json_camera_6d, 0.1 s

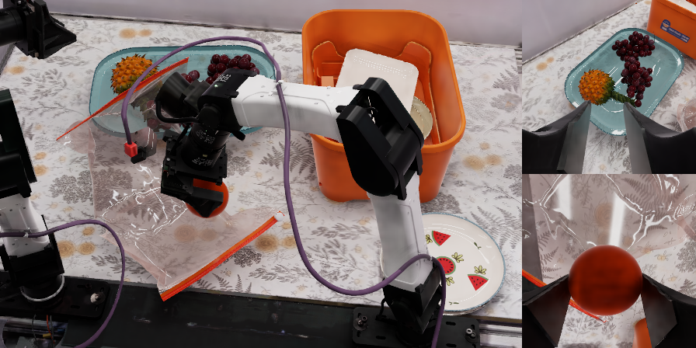R -101 33 1346, -37 58 73, -1 -79 62, 73. L -334 -249 1371, 73 -36 58, 67 54 -51, 34. Camera 1145, 0 -67 -74
{"right": {"position": [-0.101, 0.033, 1.346], "rotation": [-0.930, -0.221, -0.293, -0.007, -0.787, 0.617], "gripper": 0.073}, "left": {"position": [-0.334, -0.249, 1.371], "rotation": [0.128, -0.763, -0.633, 0.671, 0.537, -0.511], "gripper": 0.034}}

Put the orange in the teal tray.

{"right": {"position": [-0.102, 0.017, 1.340], "rotation": [-0.917, -0.275, -0.289, 0.055, -0.805, 0.590], "gripper": 0.032}, "left": {"position": [-0.334, -0.248, 1.371], "rotation": [0.128, -0.764, -0.633, 0.671, 0.537, -0.512], "gripper": 0.033}}
